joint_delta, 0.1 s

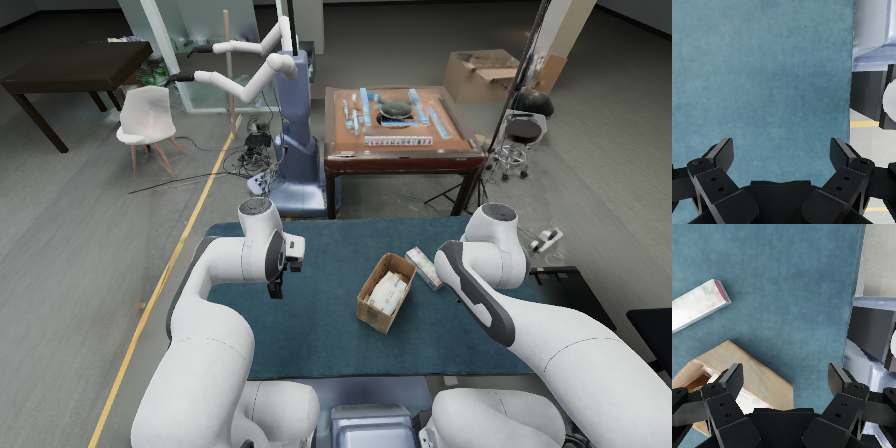R joints 0 -39 0 -154 0 116 38, 337 -255 304, 1 -1 -100, -99 -12 -1, 75. L joints 1 -41 1 -154 0 113 46, 330 259 319, 1 -1 -100, -100 -2 -1, 85. Camera -110 71 1090, 66 3 -75, 4 -100 -1

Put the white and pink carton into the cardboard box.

R549649446567471572265499
